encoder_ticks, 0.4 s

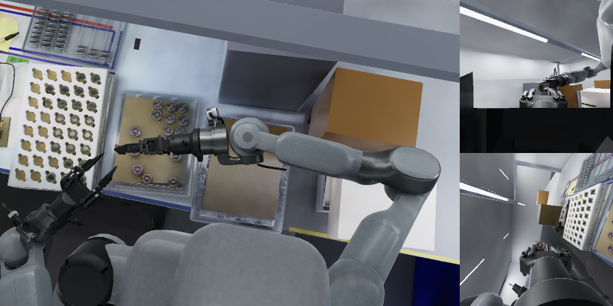R joints 6 62 -64 108 144 -19 -6, 247 282 368, -26 96 -9, 18 -4 -98, 31. L joints 127 -75 -77 -119 -56 -27 67, 210 310 360, 81 -56 17, -56 -83 -6, 45. Camera 114 -4 1320, 18 4 -98, 19 -98 0
2112,2753,1316,3275,3684,1831,1981,31,3494,1195,1170,691,1408,1744,2807,45

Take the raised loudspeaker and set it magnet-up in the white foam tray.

2112,2753,1316,3276,3684,1831,1981,0,3477,1202,1189,662,1443,1766,2762,46
